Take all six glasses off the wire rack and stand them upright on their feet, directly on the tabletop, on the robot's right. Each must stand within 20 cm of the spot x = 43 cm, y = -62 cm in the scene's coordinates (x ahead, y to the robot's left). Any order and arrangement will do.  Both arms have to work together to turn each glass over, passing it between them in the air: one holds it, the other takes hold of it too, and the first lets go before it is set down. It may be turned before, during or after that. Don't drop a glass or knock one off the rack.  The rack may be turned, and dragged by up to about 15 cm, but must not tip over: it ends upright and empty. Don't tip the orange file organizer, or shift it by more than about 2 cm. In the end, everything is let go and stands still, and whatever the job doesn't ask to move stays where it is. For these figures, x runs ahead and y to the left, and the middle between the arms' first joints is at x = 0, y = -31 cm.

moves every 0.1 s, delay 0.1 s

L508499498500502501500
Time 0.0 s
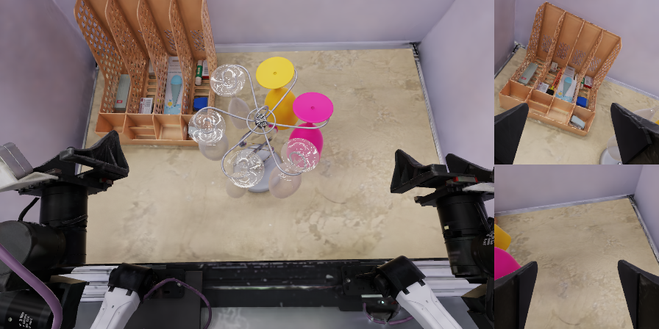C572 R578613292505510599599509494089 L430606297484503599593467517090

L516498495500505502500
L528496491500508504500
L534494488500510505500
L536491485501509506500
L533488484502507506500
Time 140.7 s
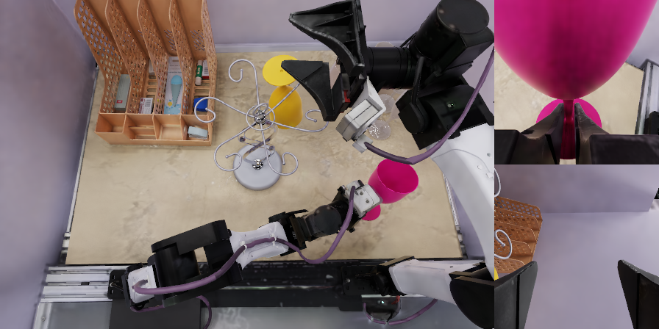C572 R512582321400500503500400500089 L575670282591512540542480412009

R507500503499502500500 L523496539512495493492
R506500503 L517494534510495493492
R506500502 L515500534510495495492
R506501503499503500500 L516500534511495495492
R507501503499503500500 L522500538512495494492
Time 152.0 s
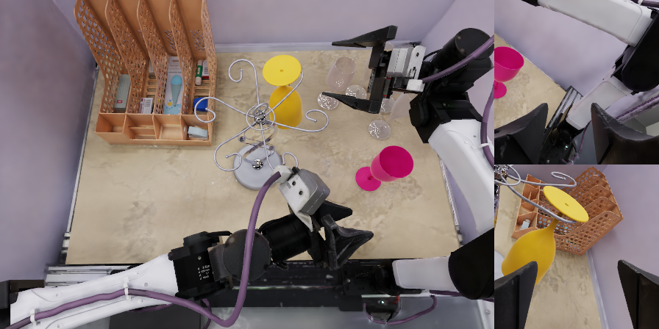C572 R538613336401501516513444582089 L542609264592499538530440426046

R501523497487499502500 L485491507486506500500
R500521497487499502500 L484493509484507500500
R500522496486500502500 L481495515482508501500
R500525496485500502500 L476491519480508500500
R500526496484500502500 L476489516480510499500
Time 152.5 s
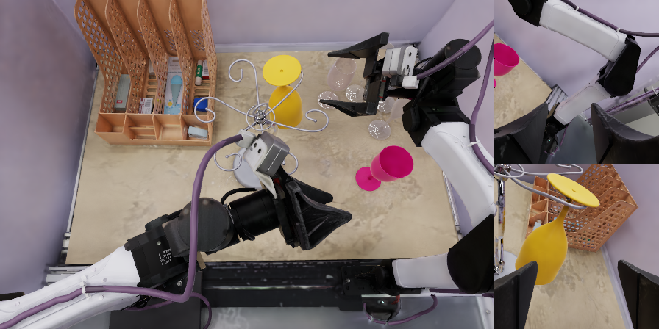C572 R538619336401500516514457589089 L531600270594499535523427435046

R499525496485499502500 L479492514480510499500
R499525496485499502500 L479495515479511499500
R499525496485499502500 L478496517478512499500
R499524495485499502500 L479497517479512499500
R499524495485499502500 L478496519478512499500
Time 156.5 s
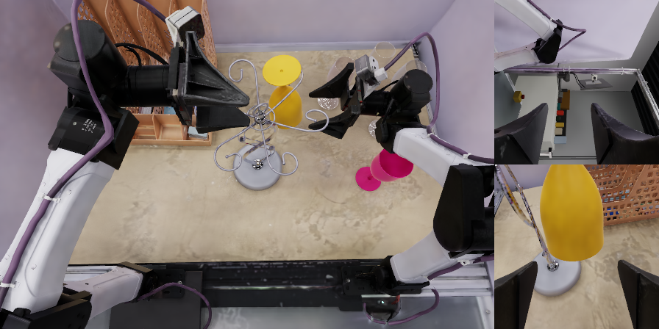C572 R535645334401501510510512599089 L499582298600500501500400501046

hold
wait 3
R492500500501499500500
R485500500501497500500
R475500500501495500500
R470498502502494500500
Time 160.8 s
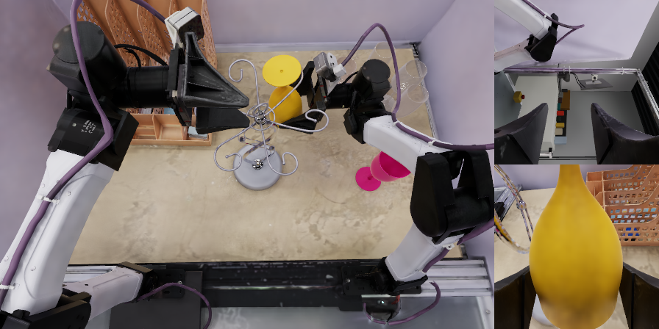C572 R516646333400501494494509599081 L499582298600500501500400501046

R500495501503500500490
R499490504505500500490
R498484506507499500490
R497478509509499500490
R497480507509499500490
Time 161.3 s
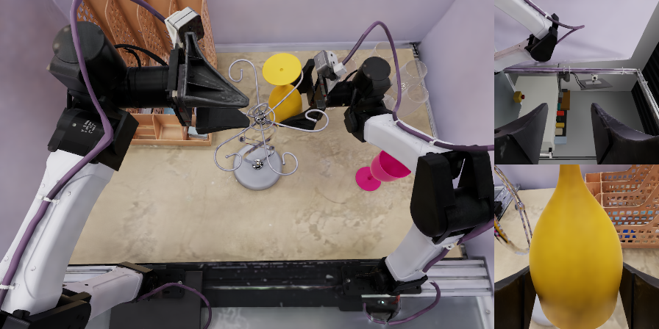C572 R516644335400501494494505600081 L499582298600500501500400501046

R497485504507499500490
R505491505504501500490
R512494509503503500490
R519494511502505500490
R523493513503506500490
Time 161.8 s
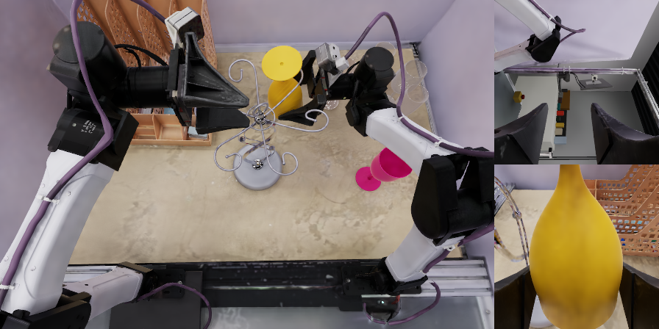C572 R515640337400501494494499600081 L499582298600500501500400501046

R527493509502506500490
R526493503501506500490
R520495492499504500490
R516500485498503499490
R507505480496501499490
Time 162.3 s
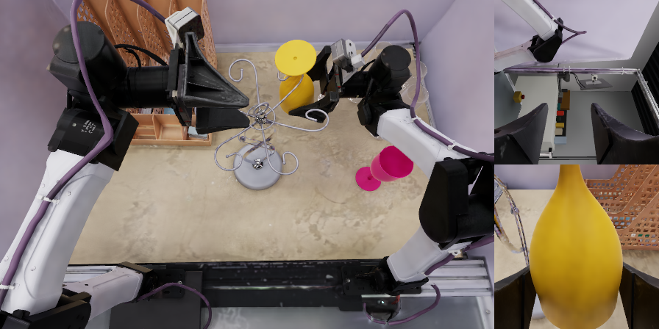C572 R522637338400501500500497600081 L499582298600500501500400501046

R498508477496499499490
R488512477495496499490
R481514477496494499490
R474512486498492499490
R472512495501492499490
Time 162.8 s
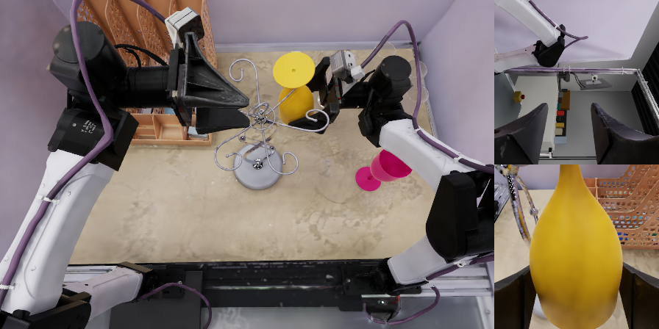C572 R520638330400501497496500600081 L499582298600500501500400501046

R474510511503494500490
R477511524504495500490
R484515532503498500490
R490513532503501500490
R495511529
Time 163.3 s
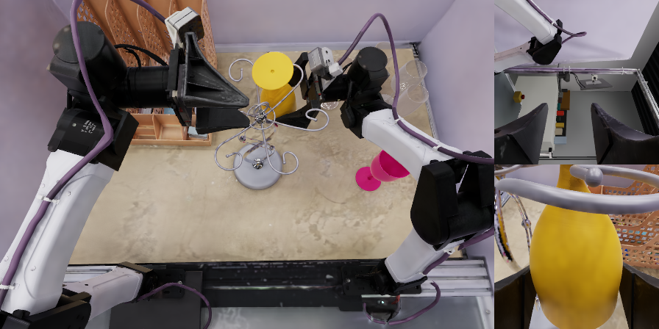C572 R511638334401501489489492599081 L499582298600500501500400501046

R497510521501502499490
R500511519
R503513517497502499490
R504513517496502499490
R505514517496502499490
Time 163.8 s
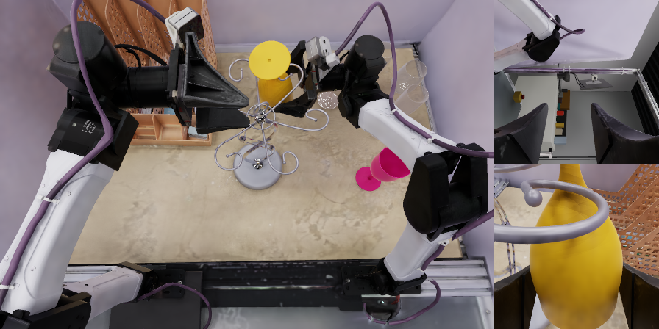C572 R509636340400501490490487599081 L499582298600500501500400501046

R506513516496502499490
R507511517496502499490
R508511517495503499490
R508513516494503498490
R508515513494502498490
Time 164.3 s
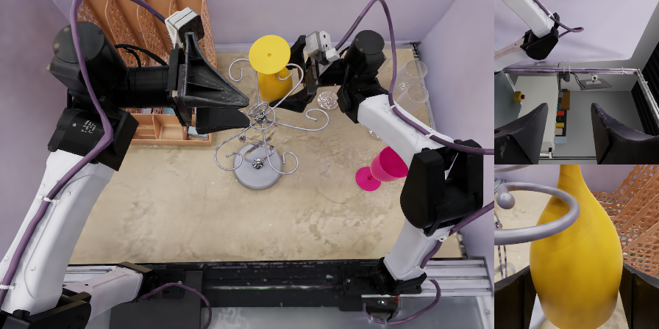C572 R509635343400500491491485599081 L499582298600500501500400501046

R506516511494502498490
R506517510495502499490
R506518510495502499490
R506517510495502499490
R505515509496501499490
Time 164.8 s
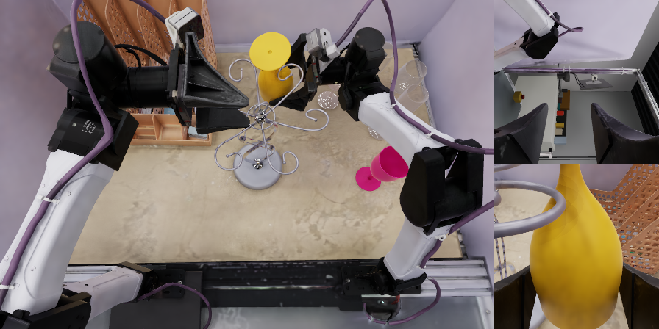C572 R510636344400501492492488599081 L499582298600500501500400501046

R503508505
hold
R499496499
R499496498
R499497498
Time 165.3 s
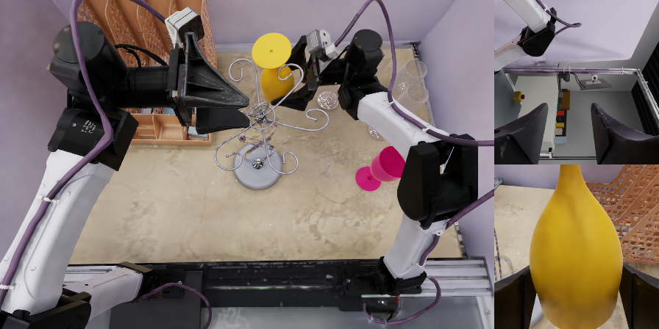C572 R511639346400501493493491599081 L499582298600500501500400501046

R499498498
R499499498
R499498498
R499498498
R500498498
R500498499
hold
R500498499
R500498499
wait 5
R503495509501501500490
R507491518502502500490
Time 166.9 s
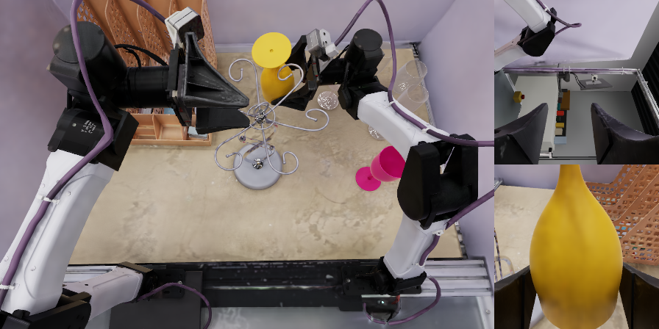C572 R511639346400501493493492599081 L499582298600500501500400501046

R510482528506503500490
R513481535509504500490 L500500499
R513493533506504500490
R512496529507504499490
R510494526509503499490
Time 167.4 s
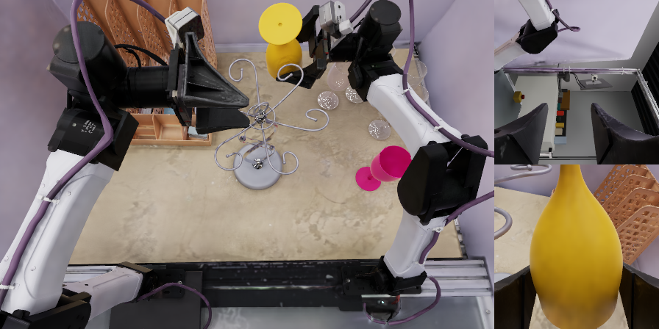C572 R514626355400500497497477597081 L499582298600500501500400501046

R508490524510502499490
R509482520514502499490 L500500498
R509481517515502499490
R508490514512502499490 L500500498
R506488510514501499490 L500499498
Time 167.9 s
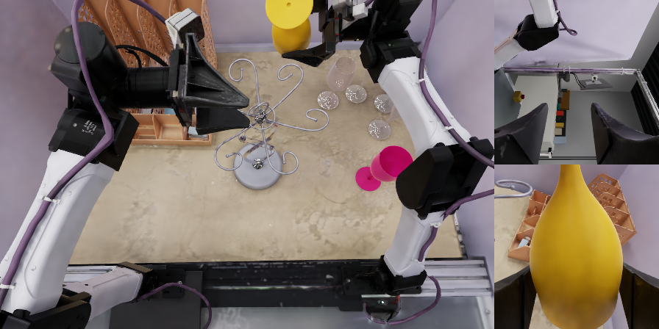C572 R517610360400500499499454589081 L499583298600500501500400502046

R505487506515501499490 L499498497
R504491505512501499490 L500498498
R503486498515500499490 L500499498
R501481491517500499490
R501482491515500500490
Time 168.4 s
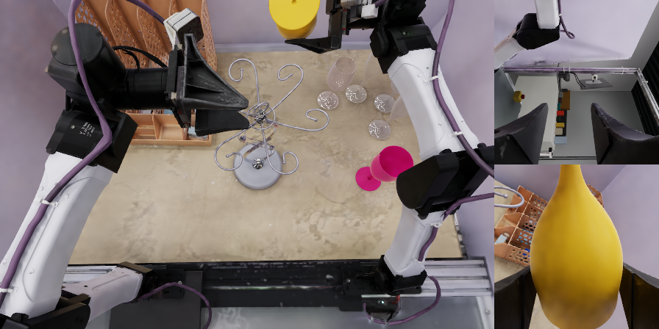C572 R517604360400500500499439579081 L499582297600500501500400501046

R500472480519499500490
R499464472523499501490 L500501499
R498472475519499500490
R497478470520498500490
R495484468522497500490
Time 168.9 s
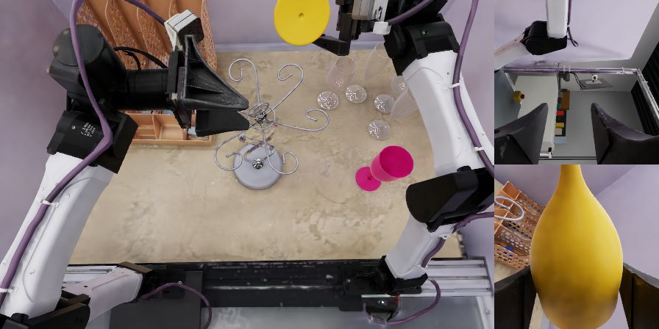C572 R519592353400500500500422562081 L499583297600500501500400502046

R493493461523496500490 L500499499
R492493456525496501490
R489491453528496501490
R486490453530495502490 L500500499
R488493468524496502490
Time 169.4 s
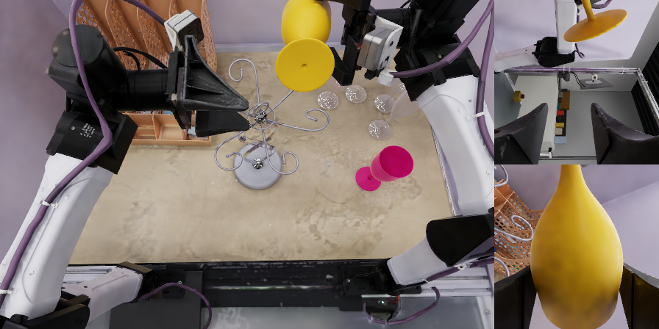C572 R517587337400500496498408539081 L499582297600500501500400501046

R484497475520497502490 L500500499
R482500483517499501490
R479504484514500501490
R480502485512501501490
R483502490509502500490
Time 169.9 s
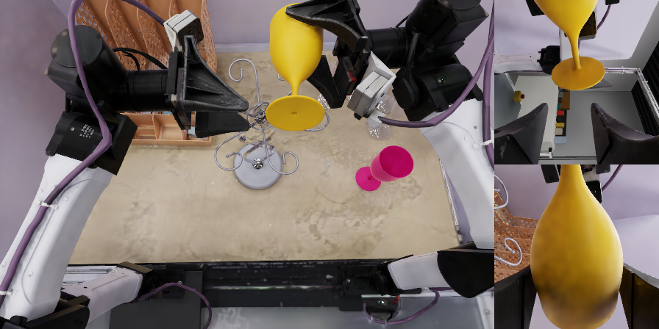C572 R511583324400499491499401513081 L499582297600500501500400501046

R486501496507502500490
R487504500504503500490 L500500499
R488505502502503500490
R489504501501503500490
R489503500501502499490
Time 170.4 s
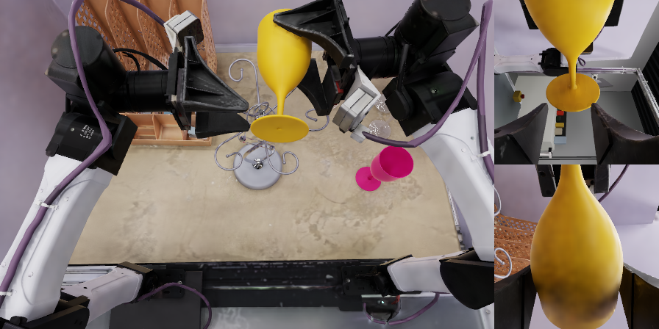C572 R507581321400499492500400505081 L499582296600500501500400501046

R489502500502502499490
R491502500
R493501501
R496501502
R497501502
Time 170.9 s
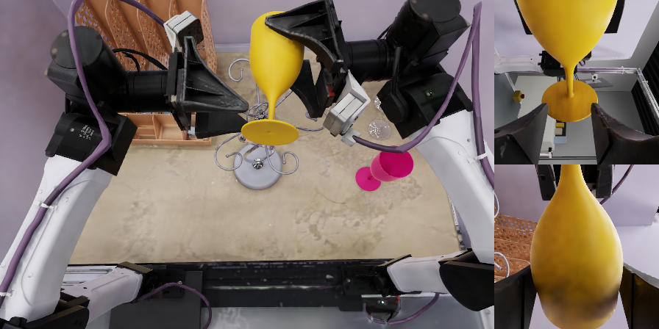C572 R505581321400500493500400503081 L499582296600500501500400501046

R497501501
R497501501
R497501501
R498500501
R498501501
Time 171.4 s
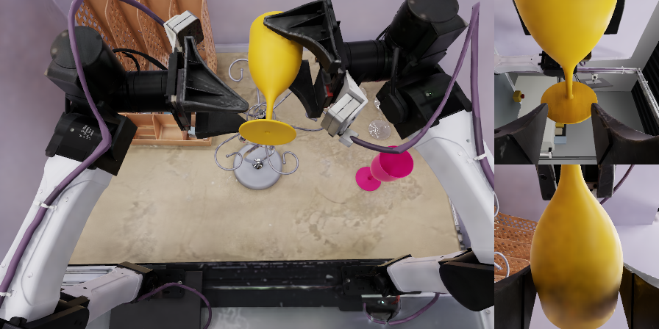C572 R504581321400500493500400503081 L499582296600500501500400501046

R499501501
R499503501
R499503502
R500503502
R500503501
R500503501
R499503501
R500502501
R500503501
R500502501
R500502501
R500502501
R500502501
R500502501
R500502501
R499502501
R500502501
R500502501 L506500499501503500500
R499502501 L512499498501506500500
R500502501 L516499498501507500500
R500502501 L517499501502507500500
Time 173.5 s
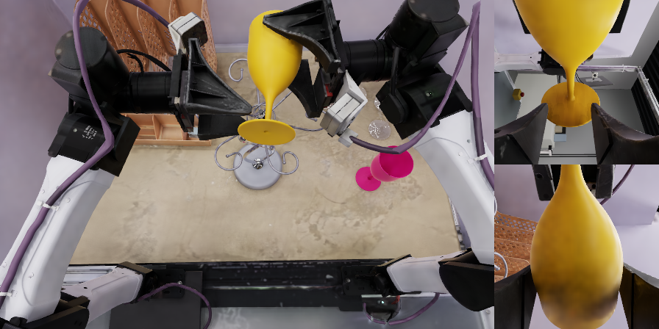C572 R504581321400500494500400503081 L501582295600500498500400502046

L514498503502506500500
L511497503502505500500
L509496501503505500500
L509497500503505499500
L509498500503505499500
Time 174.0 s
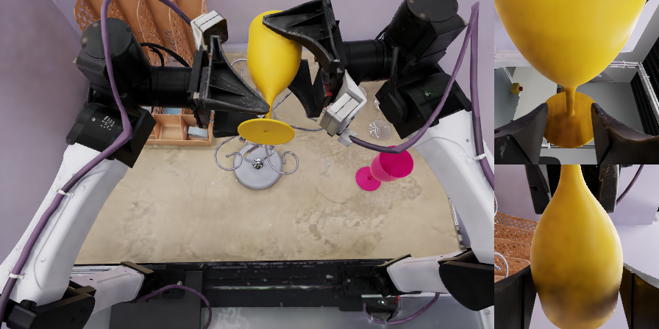C572 R504581321400500494500400503081 L506583295600500493500400503046

L508498500503504499500
L507497501503504499500
L504495501504503499500
L502494501504502499500
L501496501504502499500
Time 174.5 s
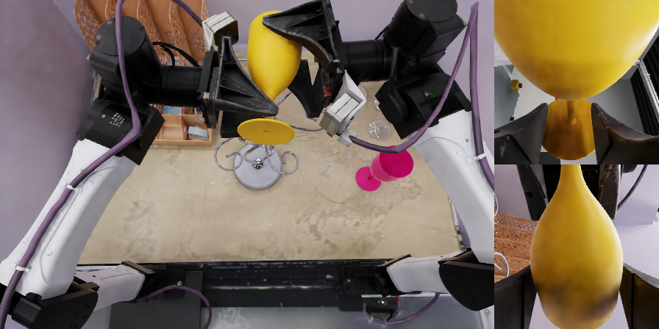C572 R504582321400500494500400503081 L508583295599500490501400503046

L501497501503502499500
L501498501503502499500
L501498501503502499500
L500498501503501499500
L500498500
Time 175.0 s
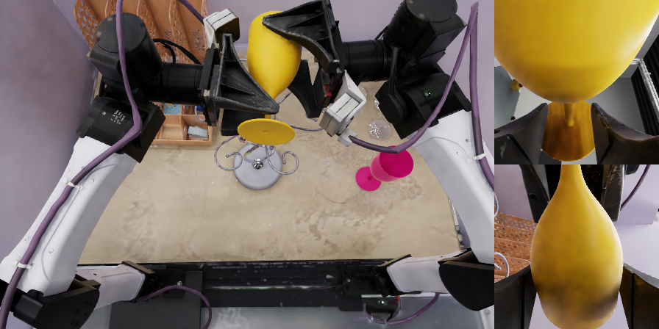C572 R504582321400500494500400503081 L508583296599500489500400503046

L500498499
hold
hold
hold
hold
